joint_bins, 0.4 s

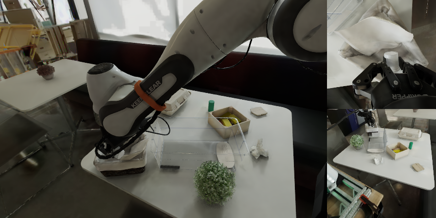R joints 12 56 8 -75 -14 138 28, 738 237 71, 14 0 -99, 5 100 1, 40. Camera 272 471 573, 55 -62 -56, -77 -63 -7

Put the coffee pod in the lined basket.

129 133 126 130 128 132 129 2
